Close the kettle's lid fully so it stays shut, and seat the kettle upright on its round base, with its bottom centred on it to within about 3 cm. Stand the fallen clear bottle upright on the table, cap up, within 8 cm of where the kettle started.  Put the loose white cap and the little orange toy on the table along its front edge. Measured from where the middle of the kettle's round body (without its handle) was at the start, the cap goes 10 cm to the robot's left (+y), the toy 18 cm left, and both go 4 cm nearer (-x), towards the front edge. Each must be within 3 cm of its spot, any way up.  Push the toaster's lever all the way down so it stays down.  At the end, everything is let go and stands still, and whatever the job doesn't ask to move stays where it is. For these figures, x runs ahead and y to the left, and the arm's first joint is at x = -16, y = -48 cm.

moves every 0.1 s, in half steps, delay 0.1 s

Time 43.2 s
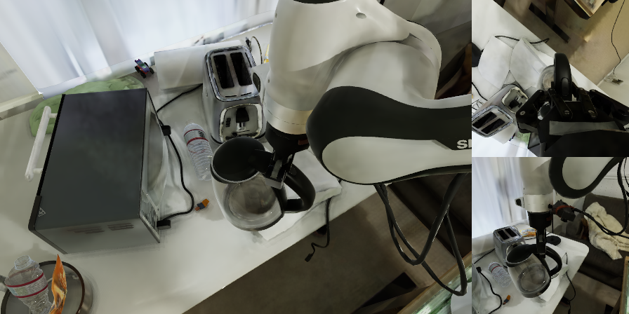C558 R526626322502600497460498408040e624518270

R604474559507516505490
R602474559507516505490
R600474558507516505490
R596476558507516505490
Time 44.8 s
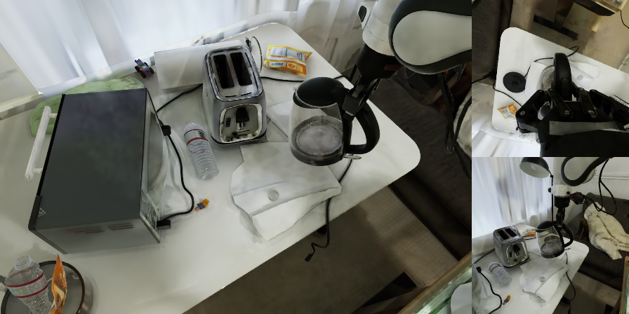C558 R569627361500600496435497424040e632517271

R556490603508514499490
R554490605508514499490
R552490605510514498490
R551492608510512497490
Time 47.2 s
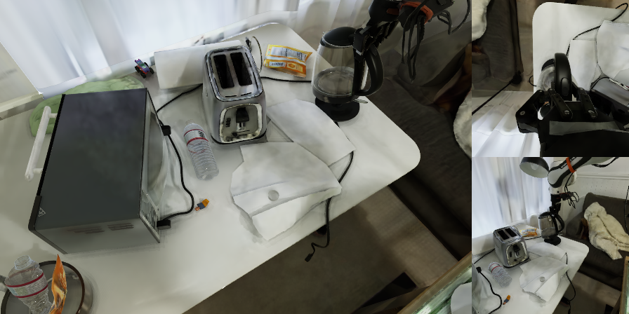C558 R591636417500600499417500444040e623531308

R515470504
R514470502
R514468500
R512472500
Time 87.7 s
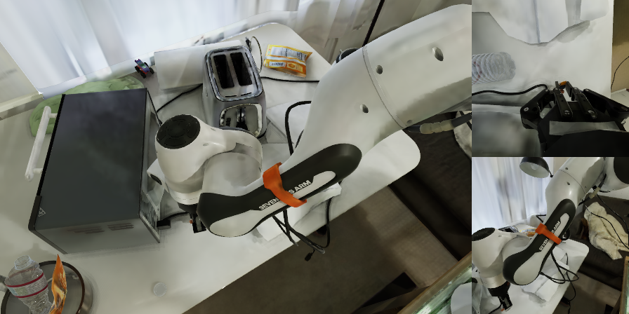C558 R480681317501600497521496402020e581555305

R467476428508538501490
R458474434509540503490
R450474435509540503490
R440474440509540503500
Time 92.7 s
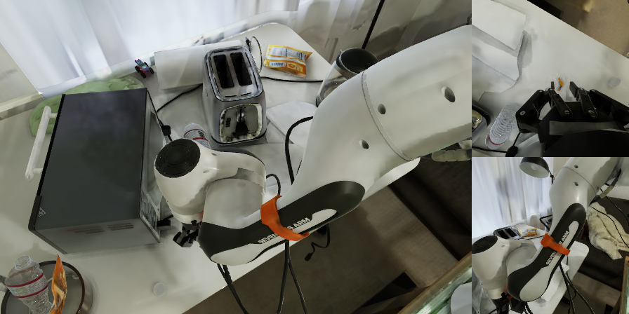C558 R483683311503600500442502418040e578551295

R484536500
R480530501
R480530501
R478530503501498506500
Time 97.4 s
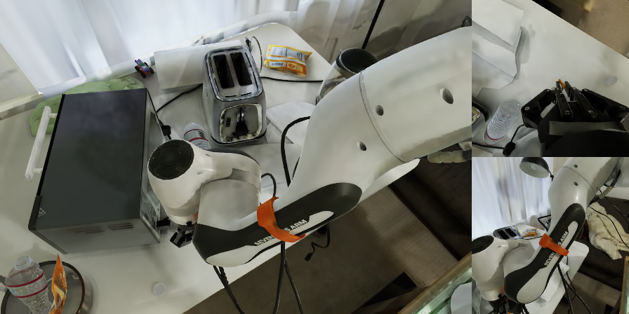C558 R480680310502600501444502417014e578551294

R427488418496506503490
R416500416496506503490
R409506419497506505490
R405510423495506505490
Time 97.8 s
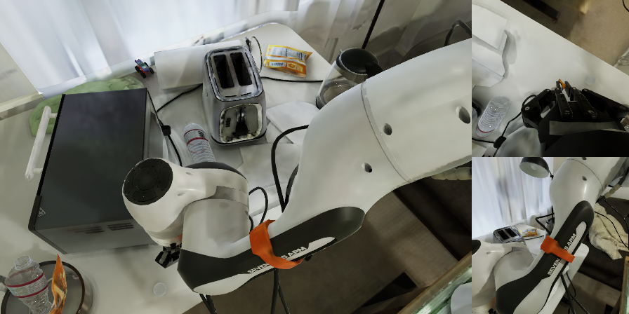C558 R474676298502600502445503416014e576551290

R404512428496506503490
R404512430496508503490
R402512428496508503490
R400512426497508505490
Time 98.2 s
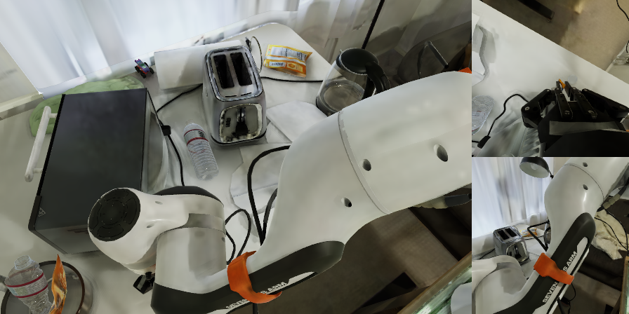C558 R465677287502600501445502416014e570557285

R400514426497506505490
R402516428496506503490
R405524432496506503490
R410530441496508503490
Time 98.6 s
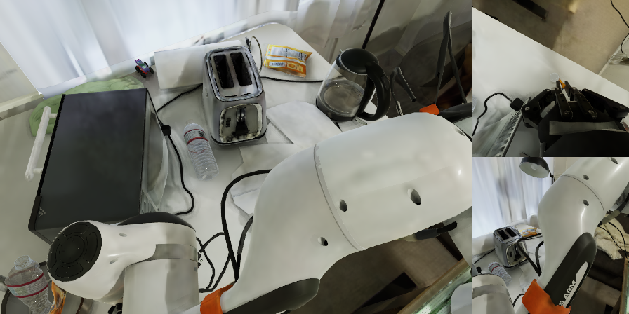C558 R455677275502600501445502416014e565564280

R420532453499508504490
R433540470499508504490
R445542482499506504490
R454542491499506504490
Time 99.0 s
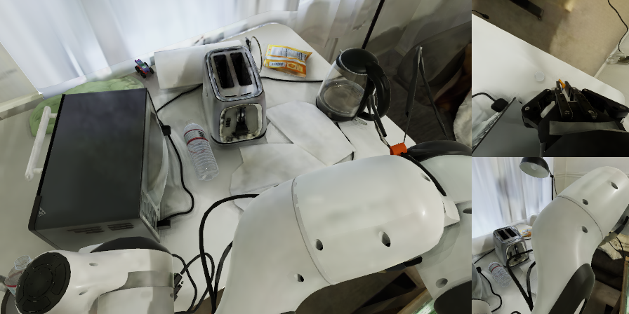C558 R448681268502600501445502416014e560574275

R459538496499506504490
R463532497499506504490
R467528497498506502490
R471526498498506502490
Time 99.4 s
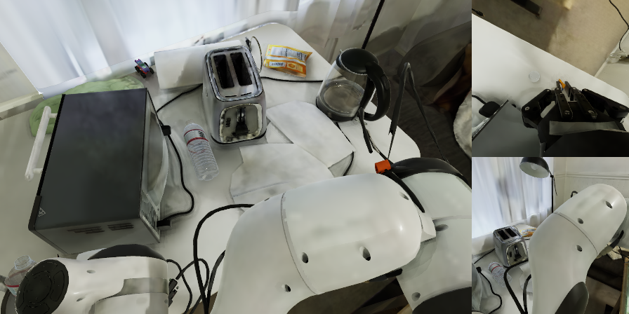C558 R446686267502600501444502417014e558581274

R475526498499504504490
R477526497499504504490
R478520499
R476514500499504504490
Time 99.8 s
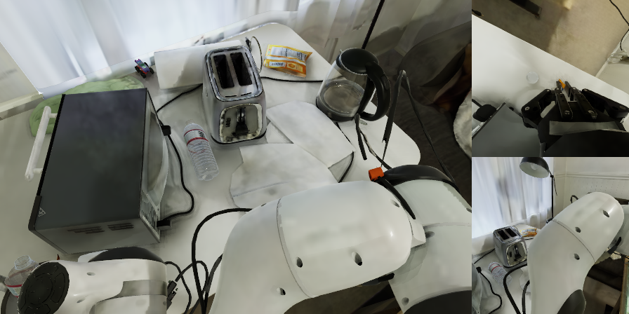C558 R445689267503600500444502417014e558584274

R476510500499504506490
R476508500499504504490
R478506499499504504490
R478506499499504504490
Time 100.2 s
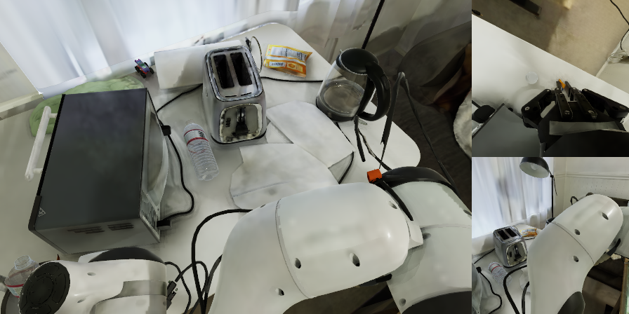C558 R445689267503600500444502417014e557585273

R481506497
R483502496
R488498498
R494498501
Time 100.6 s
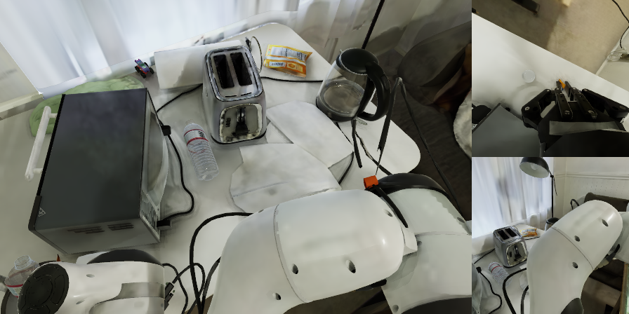C558 R443690267501600500443501418014e557588273

hold
hold
R504498501
R504498499
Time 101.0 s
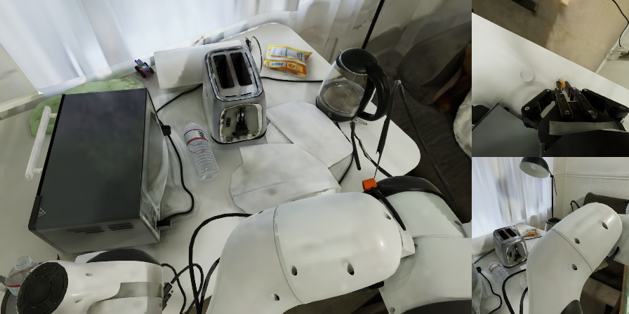C558 R442690267501600500442500418014e557589272

R504498499
R504498499
R504498499
R504498499
R504498499
R504496499500500500540
R504496499500500500540
R508466501500500500540
R512438500500500500540
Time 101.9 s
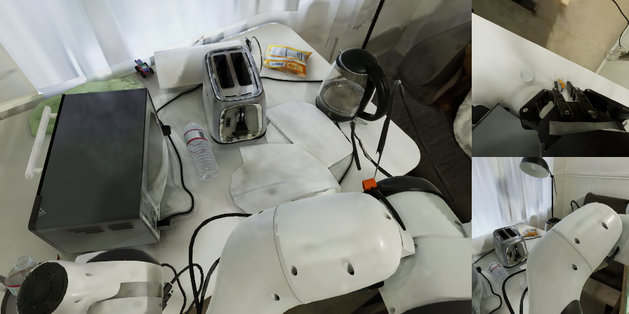C558 R442690267501600500442500418029e557588272

R528408510500502500540
R546390521500506498540
R580388545500512498534
R609392564500516498525
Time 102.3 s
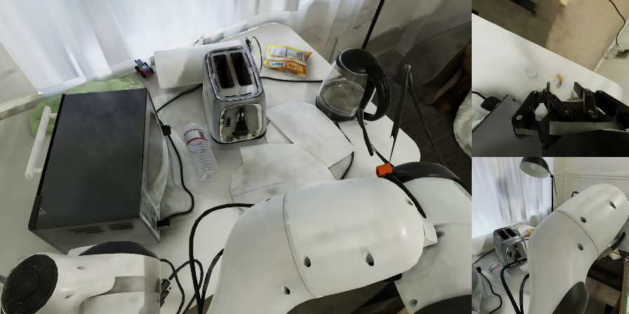C558 R443679268499600500441500419063e559579274

R618418569500518498517
R617442565500516500508
R610466556500514502500
R603482549501514504500
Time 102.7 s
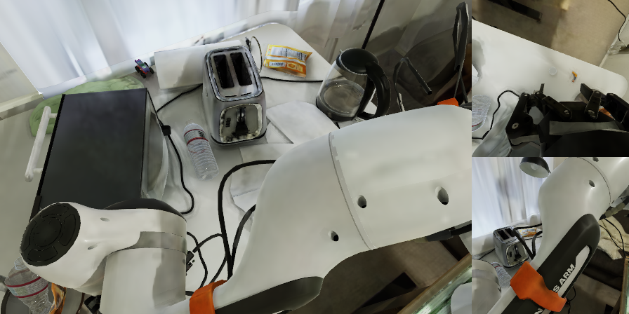C558 R455667279502600500434501425084e567560280

R596490548501514504500
R591492551501512506500
R582492558501512506500
R572490562501512506500
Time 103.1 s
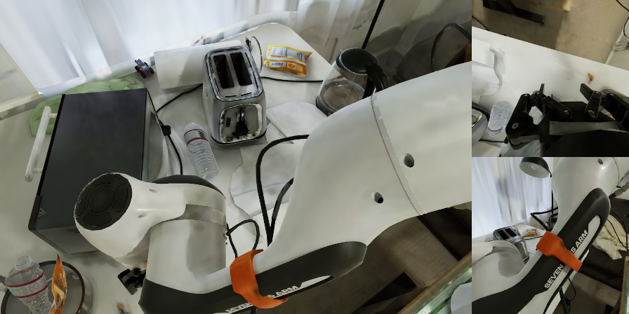C558 R468666289502600501429502430084e575549283

R559490568501510508500
R547492572501510508500
R536492575501510508500
R526494579501510508500
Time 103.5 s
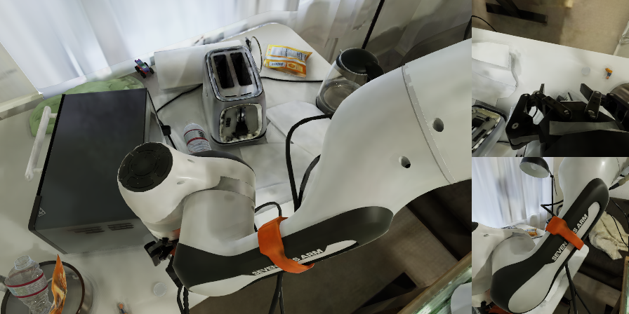C558 R478666301502600501423503436084e581544286

R516494580501510508500
R509496584501510508500
R500496583501510508500
R495498584501508508500
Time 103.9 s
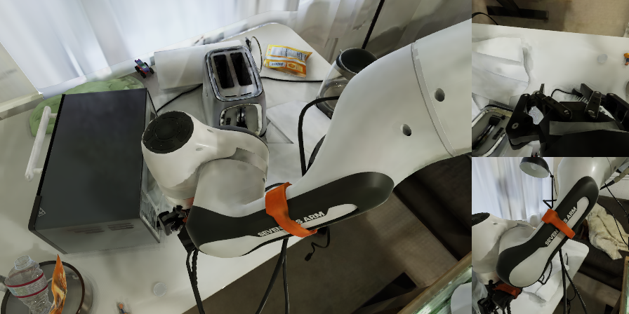C558 R483666315502600502418503444084e583543289

R485498585501506508500
R477498588501506508500
R469502592501506508500
R465508592499506506500
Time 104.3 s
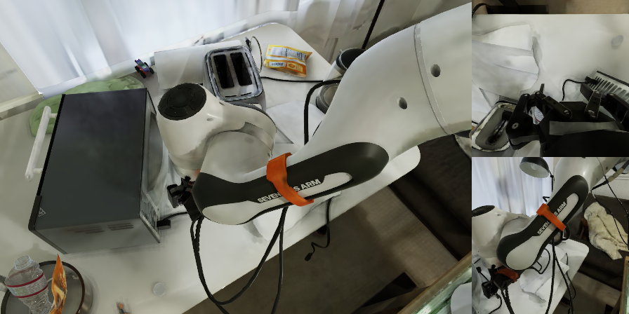C558 R485665329501600504413503450084e584543293

R464512595499506504500
R466516594499506504500
R466514594498506502500
R468514596498506502500
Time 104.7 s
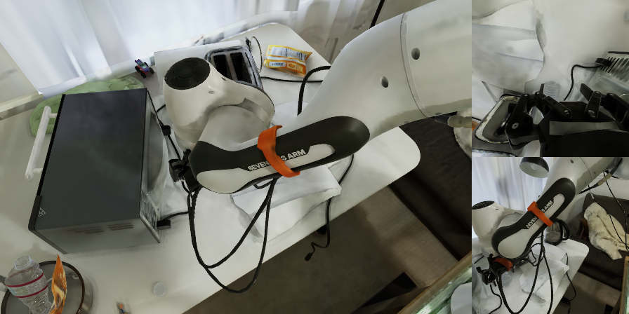C558 R484666343500600504410502456084e583547297

R467512592498506502500
R466512584498504502500
R468512570498502502500
R468512557500500502500
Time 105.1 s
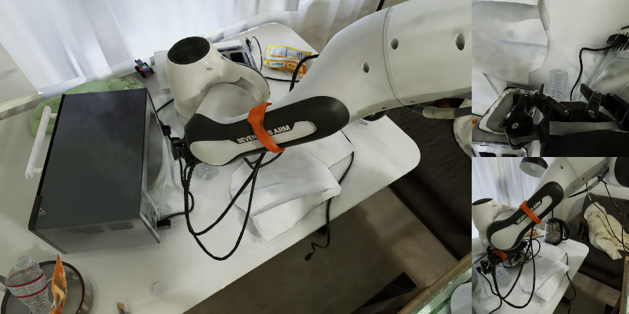C558 R483666356500600504407501462084e581552302

R471512547500500502500
R471510539
R475510534498498502500
R476508530
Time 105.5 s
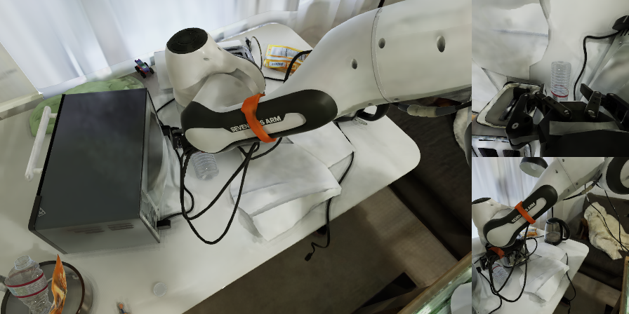C558 R482667363500600505406502465084e579556305

R478508528498498502500
R480508527
R481508521
R481510519
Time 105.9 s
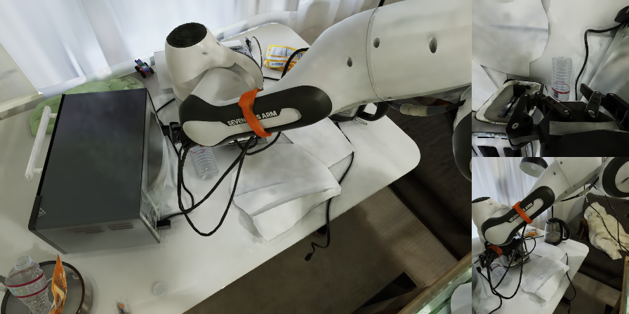C558 R482667367500600505406501467084e579559306

R483510519
R482508515
R484508513
R483506509
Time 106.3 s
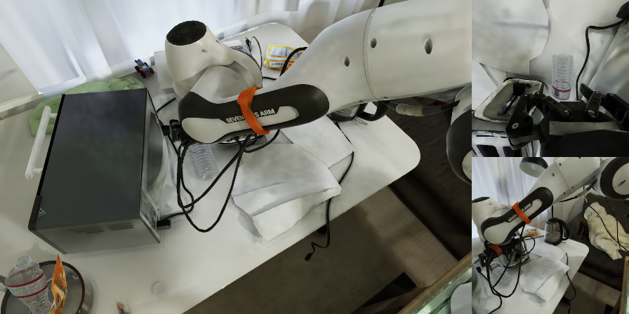C558 R481667368500600505406501467084e578560307

R485506506
R485506506
R486508504
R488506504
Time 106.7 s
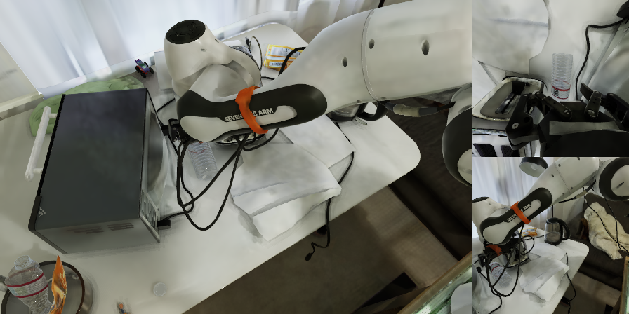C558 R481667369499600505406501465084e578561307

R492504501
R496500499
R497498496
R499496496
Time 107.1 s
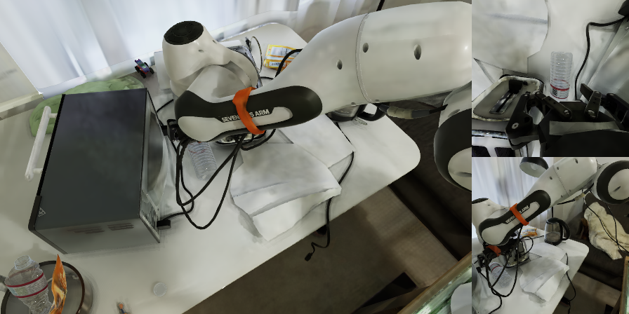C558 R479668370499600505407501464084e577563308

R502498498
hold
R504500499
R504500497
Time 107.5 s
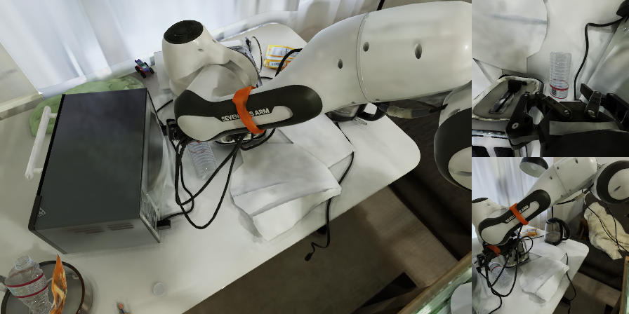C558 R479668369499600504407500464084e577564308

R504500497
R504500497
R504500497
R499528504500502500500
R494552511
R492554513
R488560516
R482556517
R480550517505502505500
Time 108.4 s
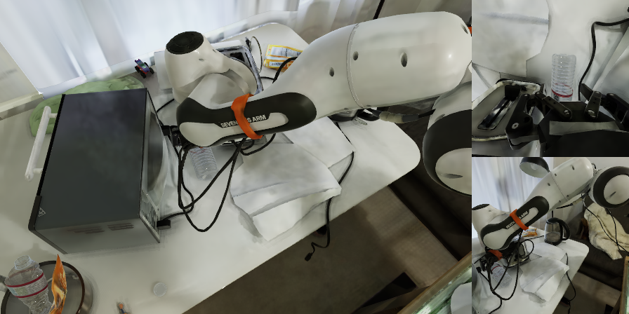C558 R480675369501600502406502465084e576567309

R480544517505500505500
R480534517505500505500
R482528517505500505500
R483522519505500505500
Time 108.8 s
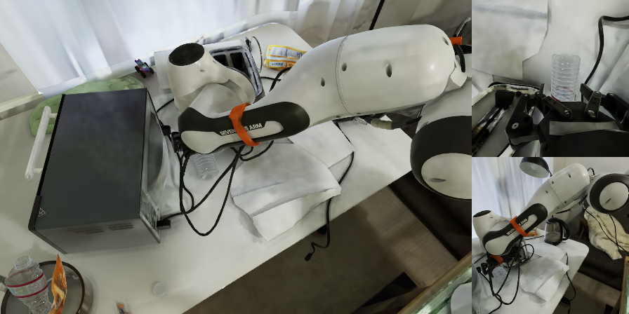C558 R480682369500600502406501465084e575571310

R485522519505500503500
R484522517507500503500
R484524517507500503500
R484522517507500505500
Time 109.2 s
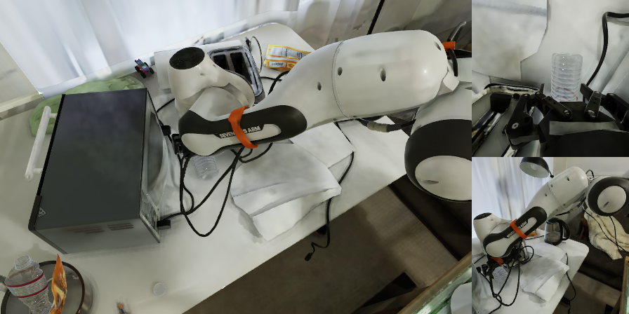C558 R480684370500600502406501465084e574573310

R484516517507500505500
R484510517507500503500
R486506516507500503500
R486504516507500503500
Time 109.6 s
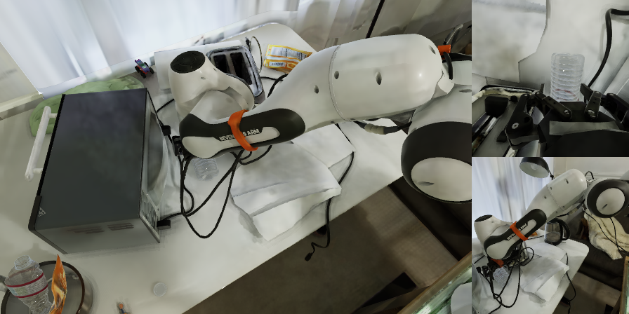C558 R480686370500600502406501465084e574574311

R488504514507500503500
R490506514
R494506511
R497504507
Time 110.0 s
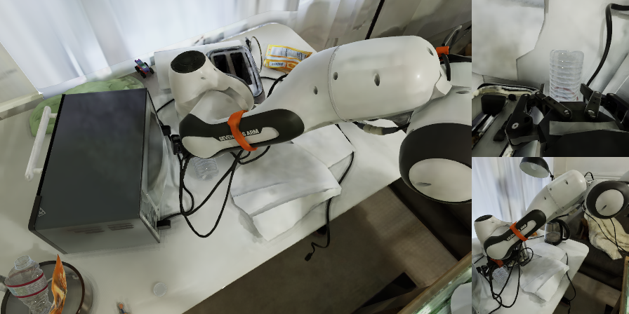C558 R478686371498600503406500465084e574575311

hold
hold
hold
hold
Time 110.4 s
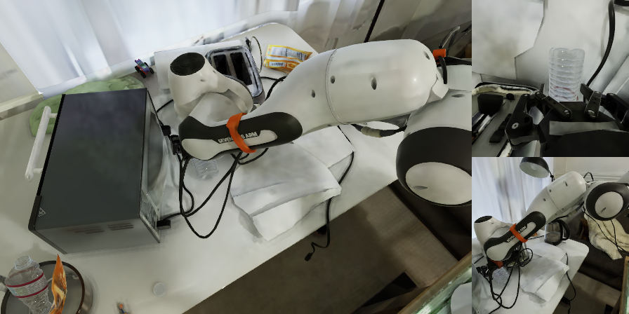C558 R478687371498600504406500465084e573575310

hold
hold
hold
hold
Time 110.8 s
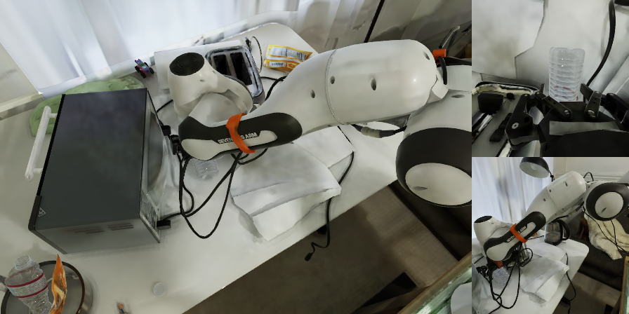C558 R478687372498600505406500465084e573575310

hold
R502498498498502500460
R502498498498500500460
R502498498498500500460
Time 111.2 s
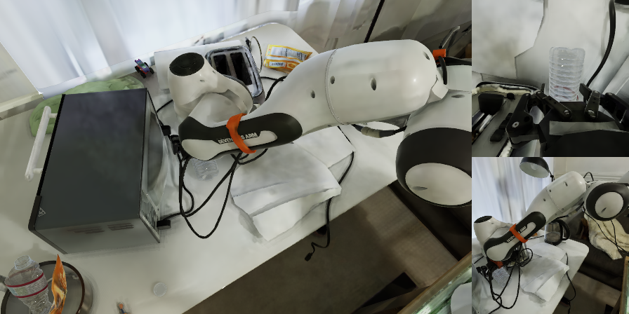C558 R478687372498600505406500465076e573575310

R502498498498500500460
R502500498498500500460
R502500498498500500460
R502500498498500500460
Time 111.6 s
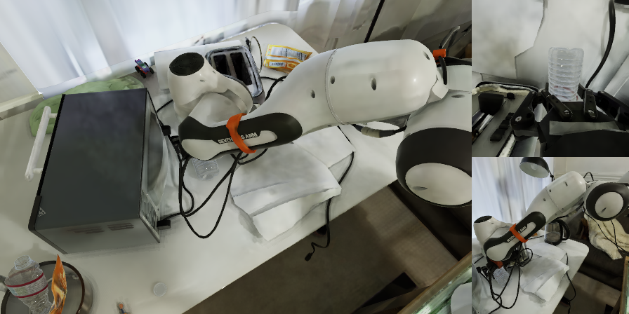C558 R478687372498600505406500465064e573575310

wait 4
R504452485
R508406471
R509388452514500502490
R516386435527502504490
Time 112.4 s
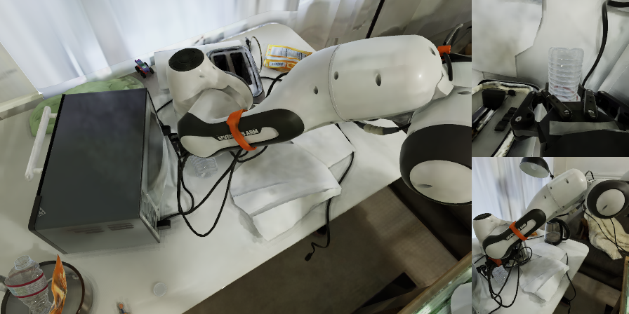C558 R477682372497600506406499465064e574572309

R522408420541504506490
R527430411548504509490
R533446410552504510490
R535450414550504511490
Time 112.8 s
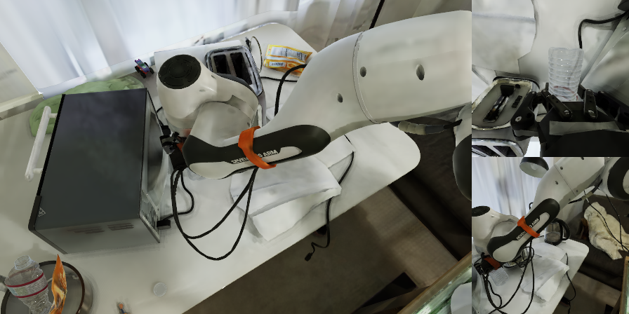C558 R474669362493597524406502466064e576557299

R536448418550504513490
R530446421549504515490
R524446421549504515490
R520450420547502515490
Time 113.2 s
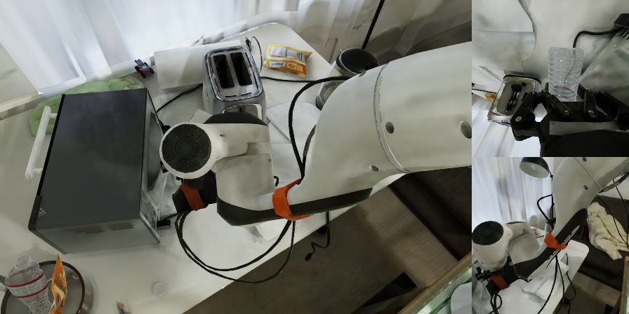C558 R477663351489586550405506469064e577547282

R516456419547502517490
R512462419547502517490
R512466421549502515490
R511468424551502515490
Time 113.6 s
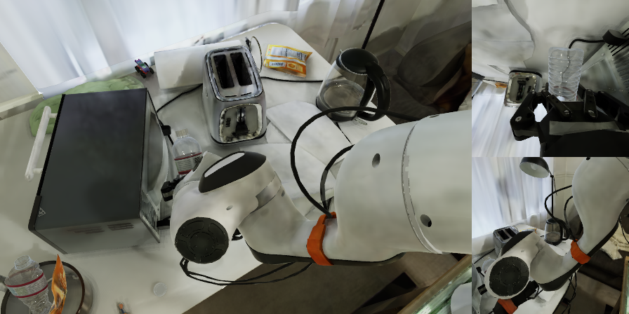C558 R478659338484570569404507472064e577543266

R505472424551502515490
R499480425553502516490
R495488426553502516490
R493494426555500516490
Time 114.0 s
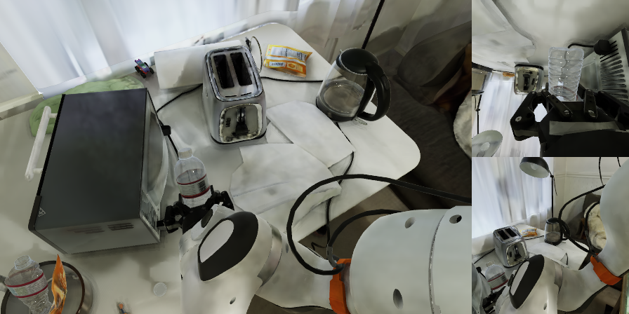C558 R481657326482551584403507475064e578545252

R491498425557500516490
R484500423557500516490
R476500421557498516490
R473504417557498516490
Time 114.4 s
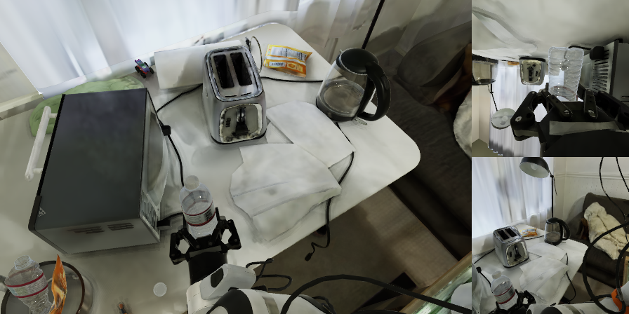C558 R484659314482527595402507479064e575554238

R474512421553500516490
R477518429547500515490
R479520439538500512490
R478524459526500510490
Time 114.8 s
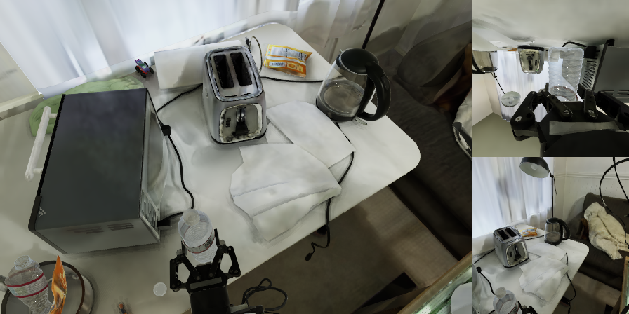C558 R483661304480502598402507480064e573567226

R480524475515502508490
R481522485507502505490
R484518488503502506490
R486510488e500532486
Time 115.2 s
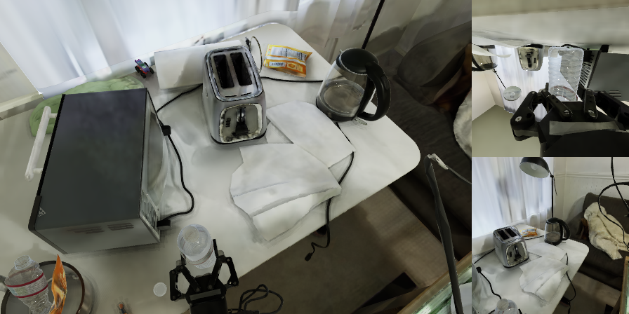C558 R482665301479493598402507480064e571577222

R488510490e500530488
R488512490
R486510488
R486510488
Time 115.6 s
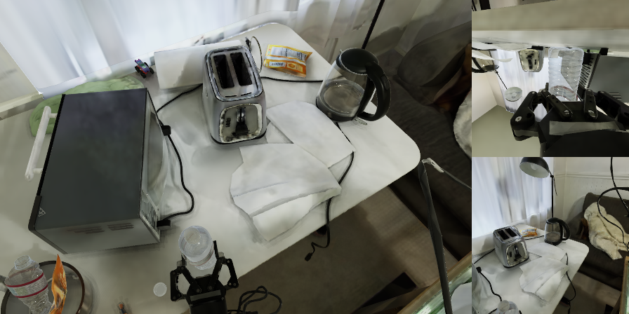C558 R482668301481493598402506481064e571580222

R484510488
R484506488
R486502490
R486500490
